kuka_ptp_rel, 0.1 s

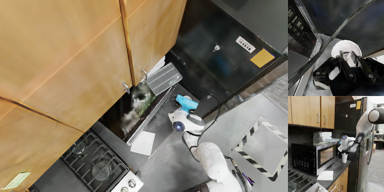R joints 21 20 -28 -119 -58 159 -84, 674 -102 130, 45 -49 -75, -73 -68 0, 32. Camera 437 300 1589, 26 -10 -96, -37 -93 0

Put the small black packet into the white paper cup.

PTP_REL {A1 0.11, A2 -0.16, A3 0.13, A4 0.26, A5 0.21, A6 -0.78, A7 -0.51}
GRIP(36.9)
